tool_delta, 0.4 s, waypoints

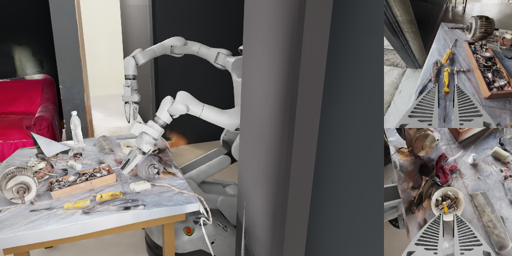R -354 640 1867, 0 97 -24, -100 0 3, 23. L -291 664 1306, -60 74 -29, -44 0 90, 34. Base. Camera 800, 0 34 94, 100 0 0

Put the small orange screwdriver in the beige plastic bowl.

done
